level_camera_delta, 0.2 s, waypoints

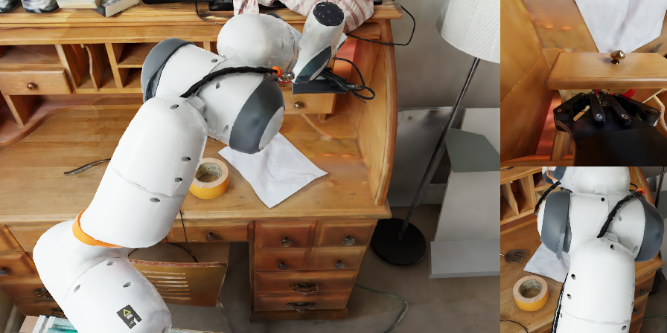R 156 749 1015, -3 89 46, -100 -2 -2, 6. Camera 957, 0 73 68, 100 0 0

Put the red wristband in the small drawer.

R503512510503500498516
